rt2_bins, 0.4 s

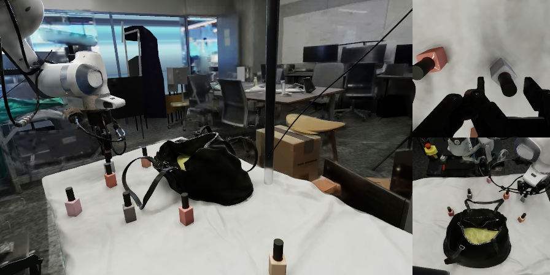R 452 406 78, -2 -2 -100, 0 100 -2, 50. Camera 322 -468 395, 51 80 -32, 83 -55 -5

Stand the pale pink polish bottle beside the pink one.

0 128 128 126 127 127 128 107
